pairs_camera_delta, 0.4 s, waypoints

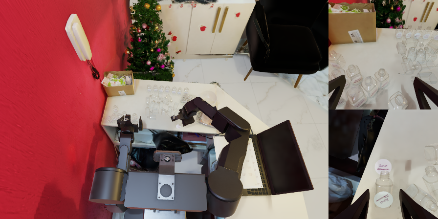R 121 81 1288, -18 51 84, -33 -84 44, 43. L -197 51 1238, 5 -67 74, 100 5 -2, 100. Camera 1211, 1 -48 -88

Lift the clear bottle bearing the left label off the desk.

R: position x=+24 y=-7 z=+2 rotation rx=-4.6 ry=-9.9 rz=+9.8 grip=+1 | L: grip=-1
